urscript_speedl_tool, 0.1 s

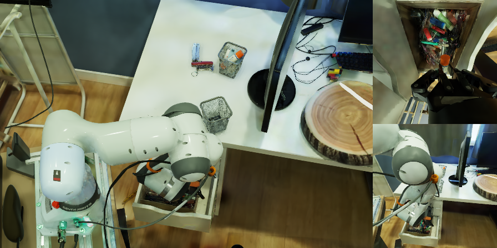R -96 1704 850, -31 93 19, -17 15 -97, 24. Camera 1476, 0 83 56, 100 0 0

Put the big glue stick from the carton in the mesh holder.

speedl(in_tool([-0.004, 0.002, -0.011, 0.00, 0.00, 0.00]), a=5)
rq_move(254)
